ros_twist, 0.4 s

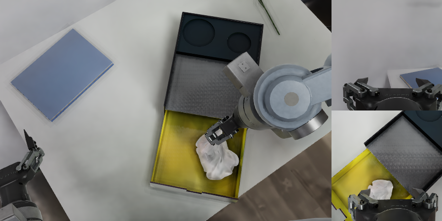R 302 -202 102, 25 4 -97, 7 -100 -2, 91. L 537 206 107, 95 -14 -28, -15 -99 2, 103. Camera 135 63 931, 30 -20 -93, -56 -83 0

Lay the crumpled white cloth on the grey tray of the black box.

right_twist: {linear: {x: -0.047, y: 0.044, z: -0.011}, angular: {x: -0.02, y: 0.18, z: -0.08}}
right_gripper: {position: 0.091}
left_twist: {linear: {x: 0.000, y: 0.000, z: 0.000}, angular: {x: 0.00, y: 0.00, z: 0.00}}
left_gripper: {position: 0.103}
